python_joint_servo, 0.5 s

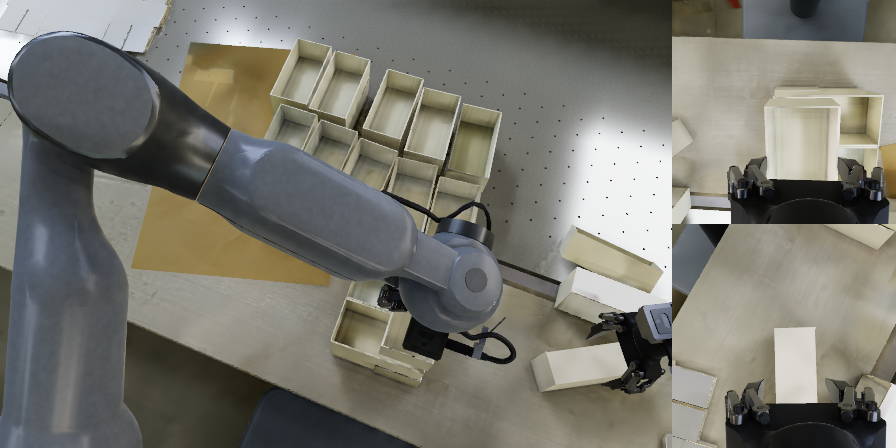R joints 69 35 -122 98 26 5 -63, 430 -304 105, -6 11 -99, 87 50 0, 71. L joints 121 76 -94 -111 -12 1 66, 366 -20 184, 13 1 -99, -5 100 0, 77. Camera 115 7 967, 39 16 -90, 38 -92 0
right.servo_j([1.207, 0.619, -2.124, 1.712, 0.461, 0.080, -1.108])
right.gripper.move(0.071)
left.servo_j([2.110, 1.325, -1.646, -1.945, -0.218, 0.025, 1.154])
left.gripper.move(0.077)

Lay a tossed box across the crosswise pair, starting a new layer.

right.servo_j([1.147, 0.635, -2.126, 1.695, 0.447, 0.083, -1.052])
right.gripper.move(0.070)
left.servo_j([2.144, 1.343, -1.625, -1.939, -0.187, 0.045, 1.126])
left.gripper.move(0.073)
